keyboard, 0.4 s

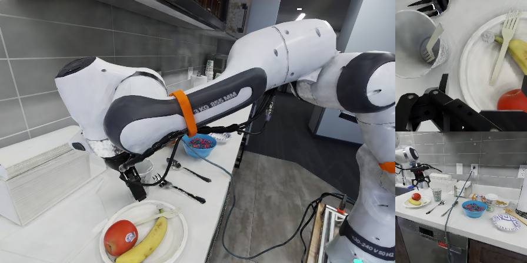R -129 372 421, 19 94 29, 57 13 -81, 89. Camera 491, 4 40 91, 99 -11 0

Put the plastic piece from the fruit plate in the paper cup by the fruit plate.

> d2 r3 s7 k4 e6 j2
